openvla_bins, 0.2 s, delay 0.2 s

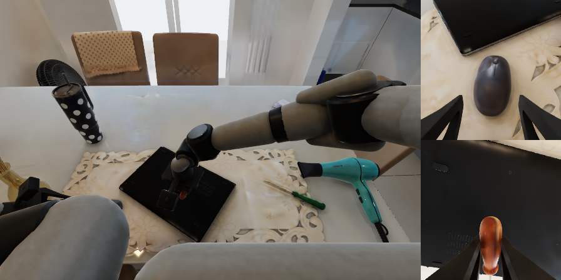R -76 153 635, 0 70 72, -94 -24 23, 19. L -404 191 589, 75 9 66, 48 63 -62, 56. Base. Camera 652, 0 -70 -72

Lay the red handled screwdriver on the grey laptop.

115 133 140 127 111 106 0 128 128 128 128 128 128 156 128 128 128
